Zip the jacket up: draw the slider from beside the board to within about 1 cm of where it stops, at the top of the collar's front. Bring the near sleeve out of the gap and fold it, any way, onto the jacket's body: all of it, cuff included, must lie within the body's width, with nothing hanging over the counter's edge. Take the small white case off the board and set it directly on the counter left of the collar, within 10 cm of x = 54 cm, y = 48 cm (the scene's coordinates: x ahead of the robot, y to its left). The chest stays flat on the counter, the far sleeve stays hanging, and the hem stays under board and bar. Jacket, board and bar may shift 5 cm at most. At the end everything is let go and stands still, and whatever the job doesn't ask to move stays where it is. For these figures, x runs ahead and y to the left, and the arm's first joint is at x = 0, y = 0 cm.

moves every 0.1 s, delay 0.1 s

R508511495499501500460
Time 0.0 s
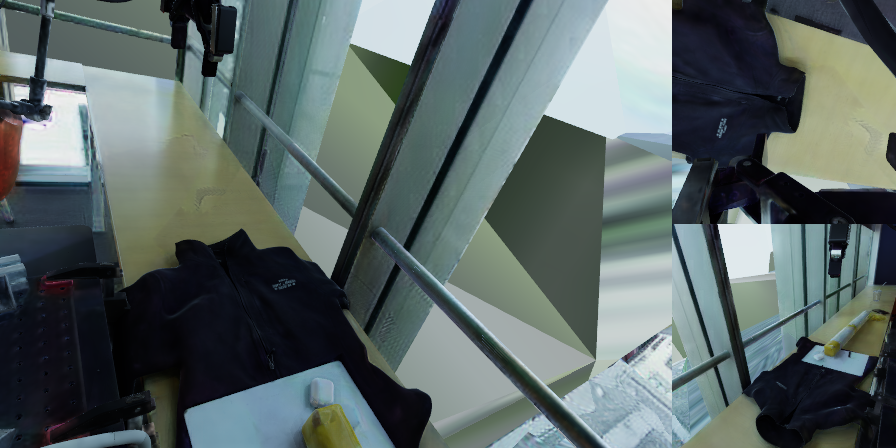C528 R449534407494599516426485565088e378444305

R517523490499502500460
R520526488499503500460
R526532486498503499462
R528534484498503498472
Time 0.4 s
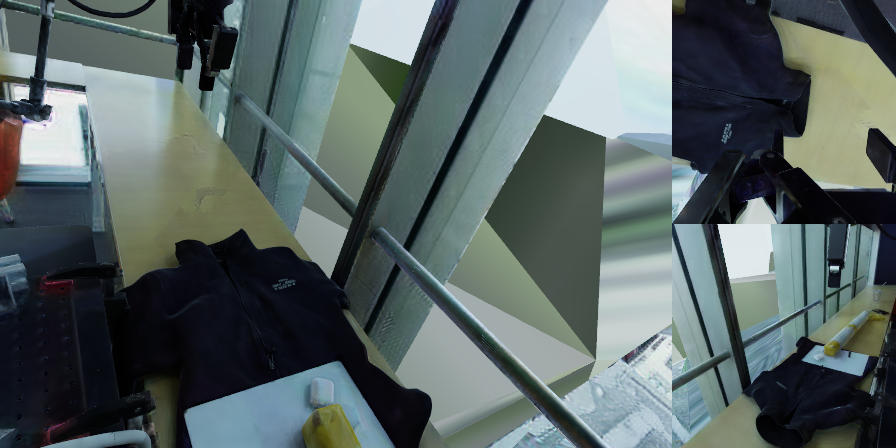C528 R451539405494599515428485568060e379444306

R530536483498502498482
R532538482498502498492
R533538481498502498500
R533538482498502498500
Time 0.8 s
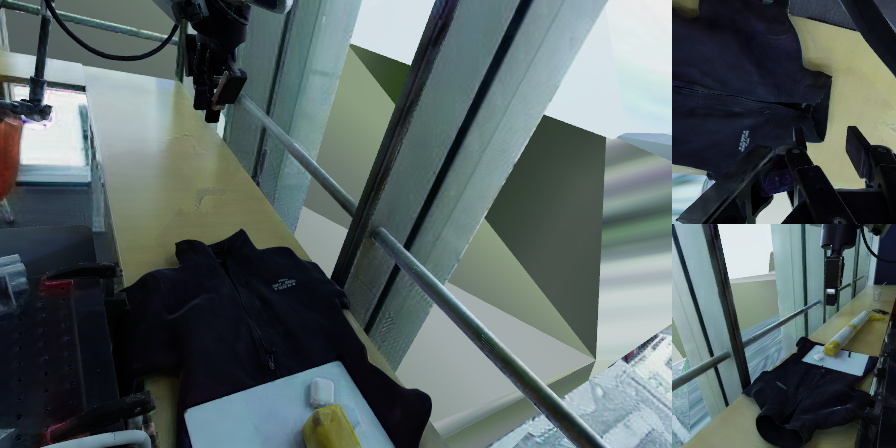C528 R459550400494599513431486571036e384445309

R532538482498502498500
R532539482497502498500
R532539482497502498500
R533539482497502498500
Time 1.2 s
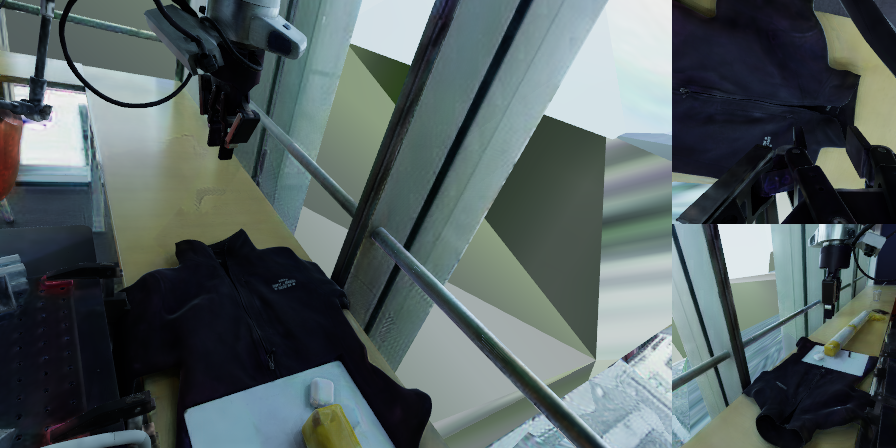C528 R467561395495599511433488574036e390446313

R533539483498502498500
R533538482498503498500
R533538482498503498500
R533538483498502498500
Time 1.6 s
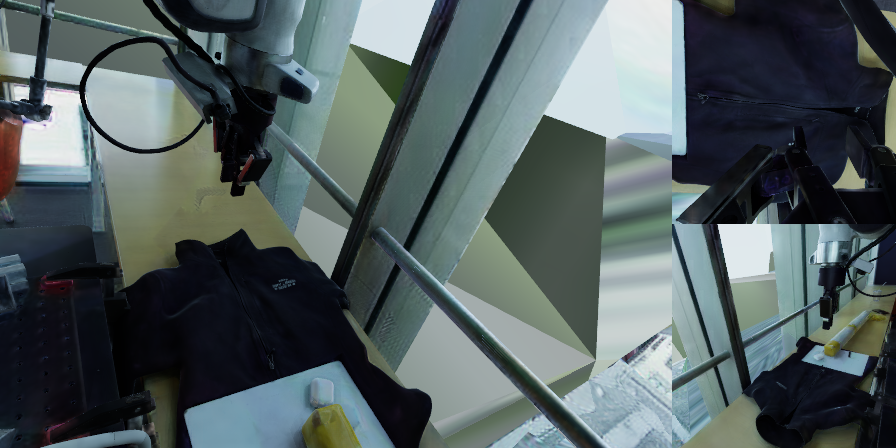C528 R475573390496599509437490577036e398448317

R534538483497502498500
R535538484497502498500
R536538485497502499500
R537538486498502499500
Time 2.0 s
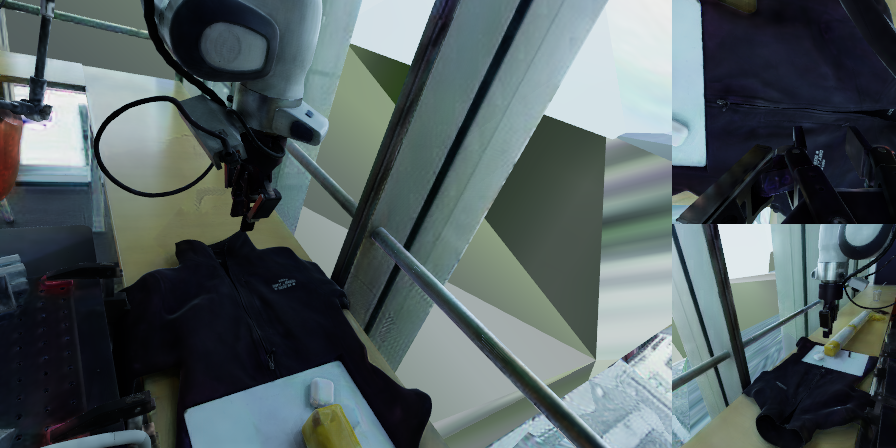C528 R482584384497600507440493579036e405451321

R538538486498502499500
R538539485498502498500
R538539485497502498500
R537539485497502498500
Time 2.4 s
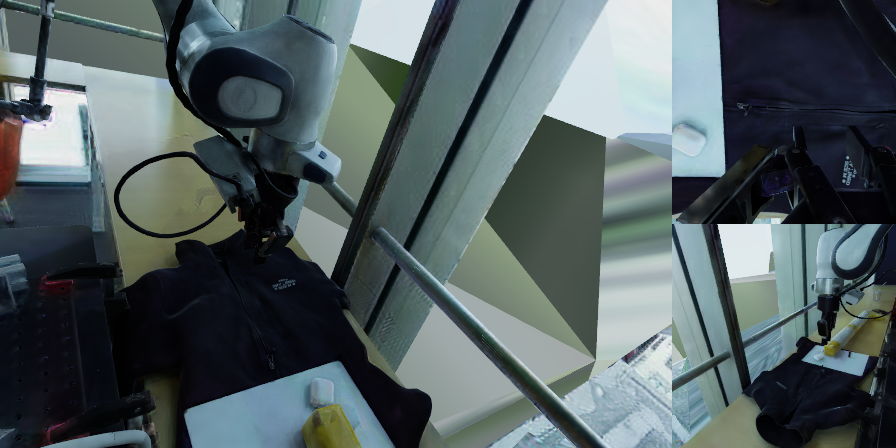C528 R491595379498600505443494582036e414456325

R538539486497502498500
R537538486498502498500
R530528491
R528525492498501499500
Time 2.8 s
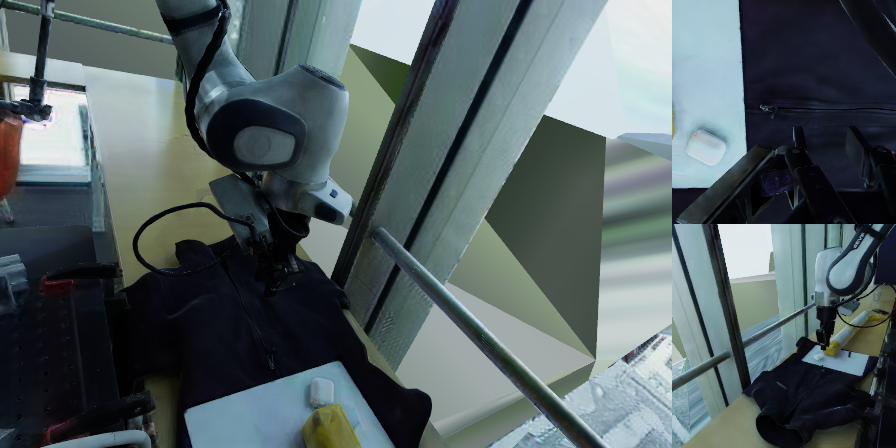C528 R498606374498600503446497584036e422463328

R525522493
R525519493
R523518493499500498500
R520515494
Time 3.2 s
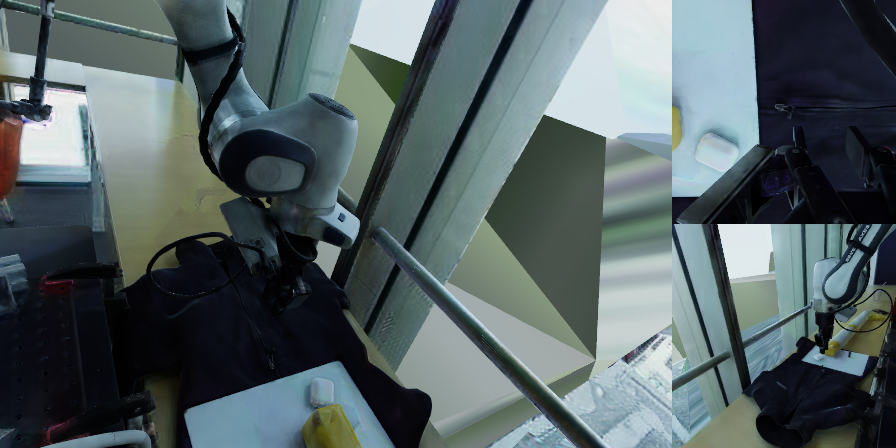C528 R503613371498600502448497585036e427468330

R518513495
R516510496
R516508496499499499500
R515508496
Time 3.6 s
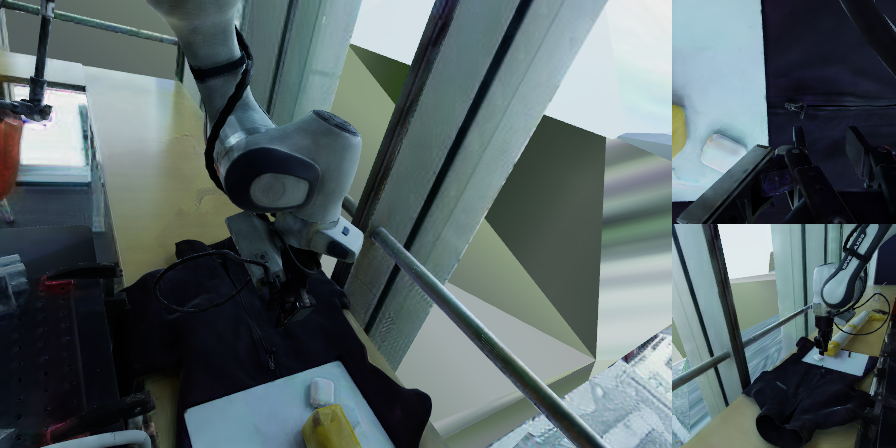C528 R506617370498600501449498586036e430471331

R515508496
R514508496499499499500
R513506496
R511504497
